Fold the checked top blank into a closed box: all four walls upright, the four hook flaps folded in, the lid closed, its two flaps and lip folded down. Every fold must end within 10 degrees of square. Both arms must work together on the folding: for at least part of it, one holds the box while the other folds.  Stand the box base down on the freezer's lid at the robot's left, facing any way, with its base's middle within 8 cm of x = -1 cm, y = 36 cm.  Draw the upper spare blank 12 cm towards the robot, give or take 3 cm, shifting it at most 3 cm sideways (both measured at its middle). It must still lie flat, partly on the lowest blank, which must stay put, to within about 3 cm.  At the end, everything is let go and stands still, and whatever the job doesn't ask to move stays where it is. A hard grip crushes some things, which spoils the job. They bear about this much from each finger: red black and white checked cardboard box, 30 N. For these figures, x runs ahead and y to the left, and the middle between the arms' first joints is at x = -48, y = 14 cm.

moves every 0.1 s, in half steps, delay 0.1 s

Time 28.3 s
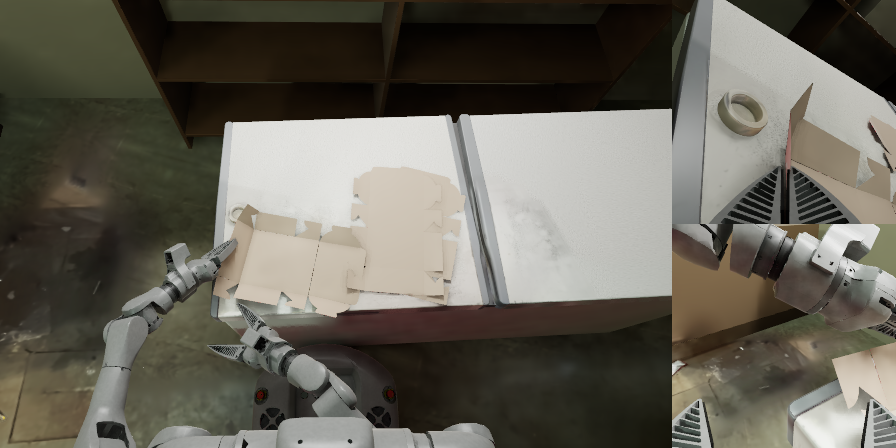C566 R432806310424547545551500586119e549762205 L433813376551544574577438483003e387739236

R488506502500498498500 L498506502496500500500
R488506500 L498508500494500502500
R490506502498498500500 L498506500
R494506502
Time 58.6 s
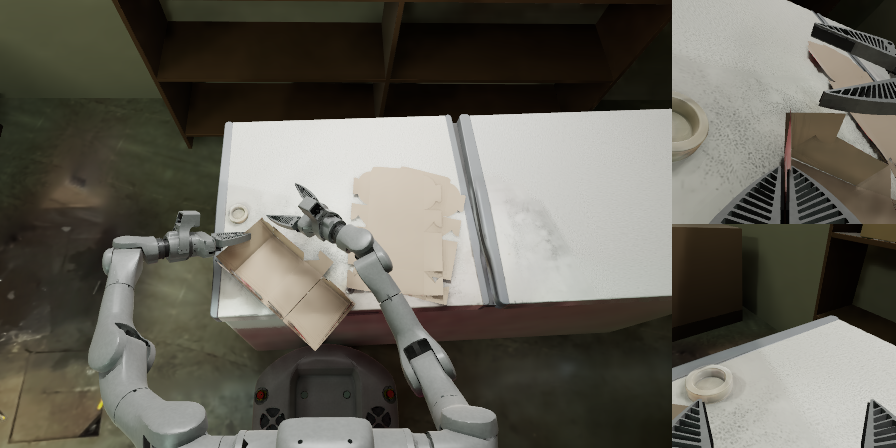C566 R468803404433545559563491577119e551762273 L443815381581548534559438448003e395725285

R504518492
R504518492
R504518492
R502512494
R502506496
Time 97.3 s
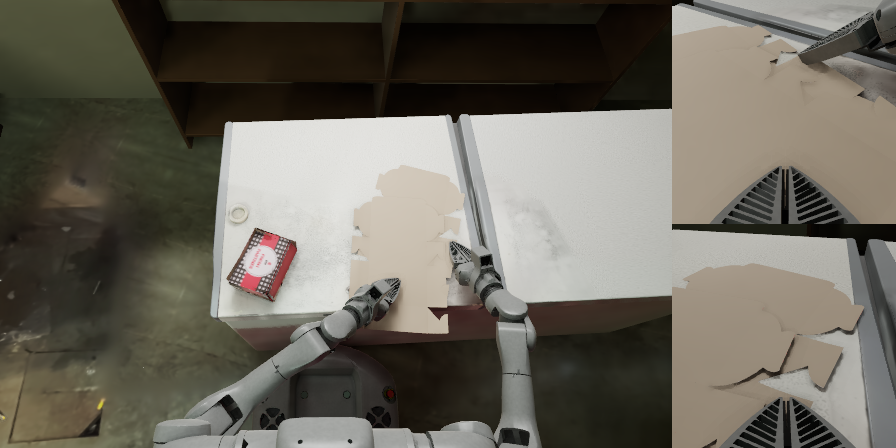C566 R600823377480560578597501525007e592762231 L557823347560558555568500427007e434766258

R503448482500498498540 L488442490500500500540
R509442466500498500540 L480426485502500498540
R507442454498498500533 L473428477502500498533
R503446452498498500515 L471430475500500498515
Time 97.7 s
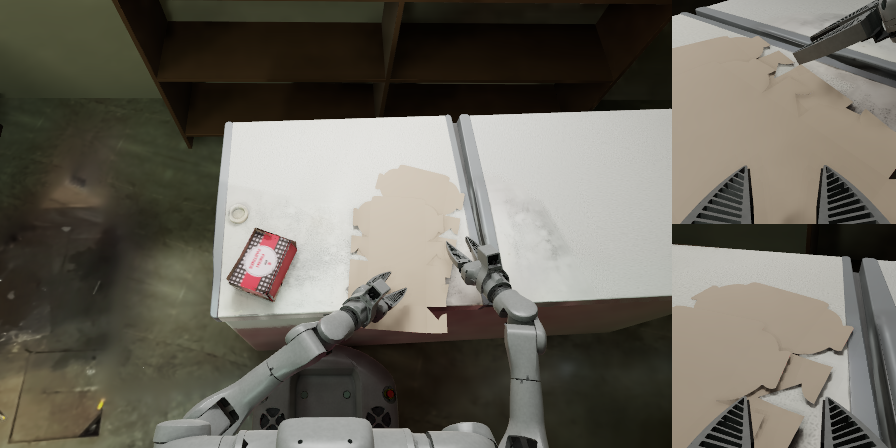C566 R601812374480559578597500525060e595761228 L554812344560559555568500426060e432766257

R497472470498498500505 L482456487500500500505
R496500484 L496484496
R496504494 L500494502
R496502496 L502492504
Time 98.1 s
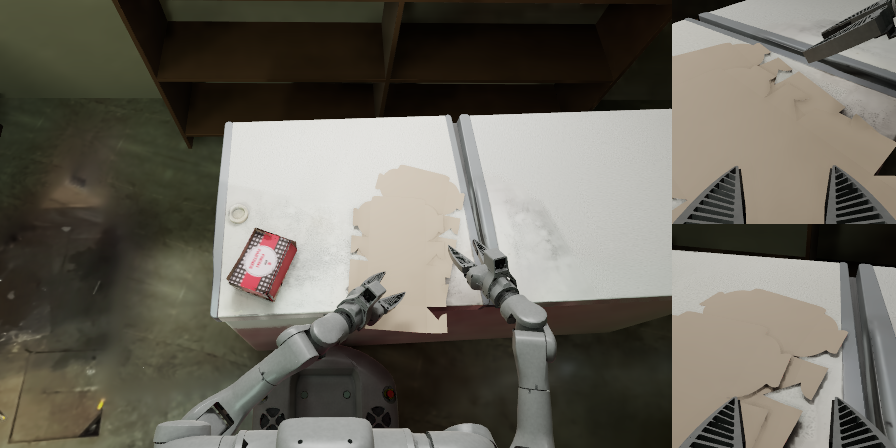C566 R602806369480559578597500525068e596759224 L551806341560559554567500426069e430766255

R496502496 L502492504
R496502496 L502492504
R498502496 L502492504
L500494502
L502496502
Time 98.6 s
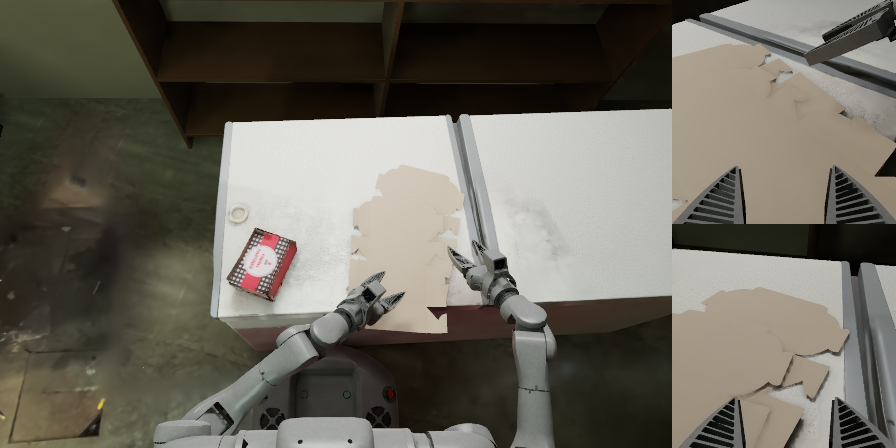C566 R602806369479559578597500525068e596759224 L551806341560559554567500426069e430766255

hold
hold
hold
hold
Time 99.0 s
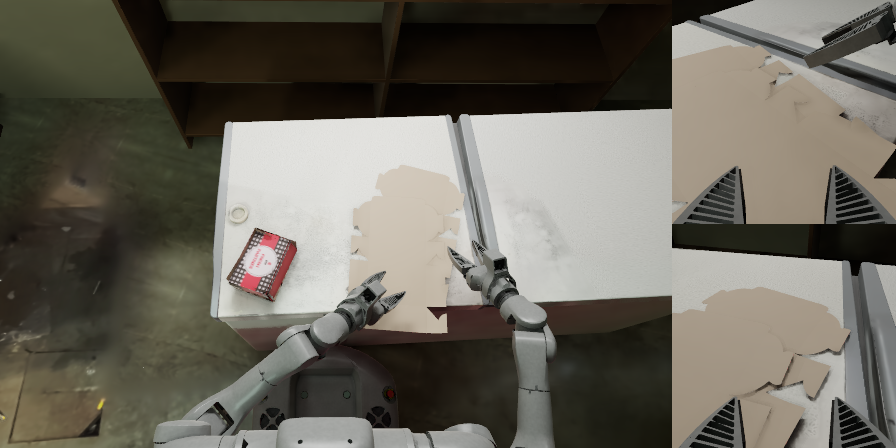C566 R602806369479559578597500525068e596759223 L551805341560559554568500426069e430766255

hold
hold
hold
hold
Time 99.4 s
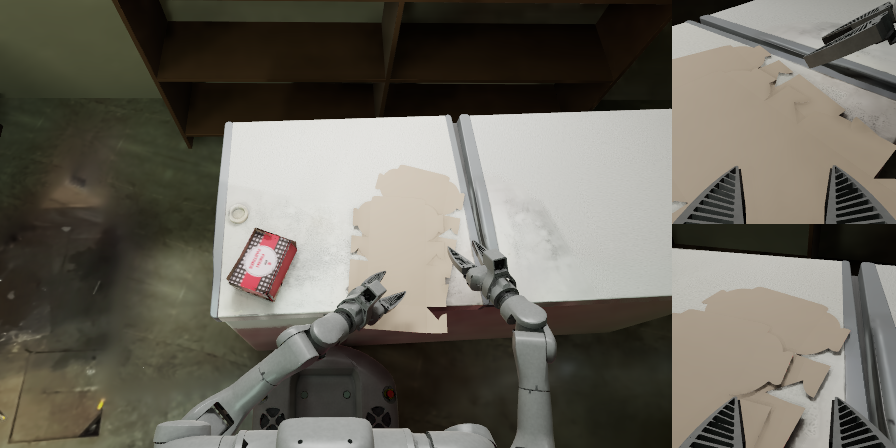C566 R602806369479559578597500525068e596759223 L551805341560559554568500426069e430766255

hold
hold
hold
hold
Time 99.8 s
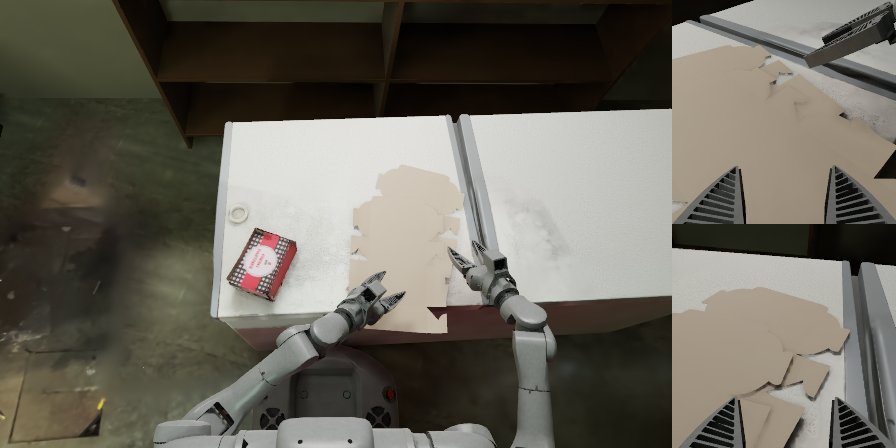C566 R602806369479559578597500525068e596759223 L551806341560559554568500426069e430766255

done
